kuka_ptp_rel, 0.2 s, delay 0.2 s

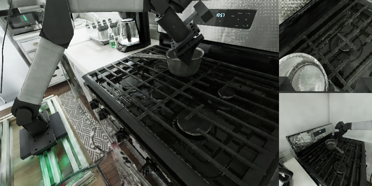R joints -18 134 125 -41 7 24, 553 -183 118, 57 -32 -76, -64 -75 -17, 40. Camera 126 -495 365, 42 68 -60, 79 -60 -13

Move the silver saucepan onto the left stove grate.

PTP_REL {A1 0.04, A2 0.62, A3 -0.06, A4 0.70, A5 0.03, A6 0.03}
GRIP(41.6)
